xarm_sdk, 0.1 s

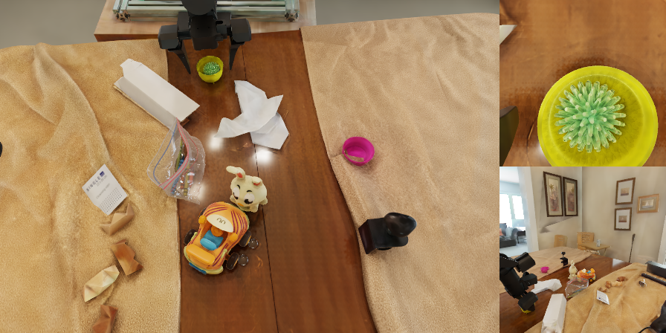R 237 32 33, 33 5 -94, 14 -99 0, 86. Camera 769 127 586, -45 0 -89, -1 100 0
arm.set_servo_cartesian([236.5, 32.5, 32.9, -179.9, -19.3, 7.8])
arm.set_gripper_position(850)

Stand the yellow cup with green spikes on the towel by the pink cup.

arm.set_servo_cartesian([237.6, 32.3, 30.9, -179.9, -19.4, 7.9])
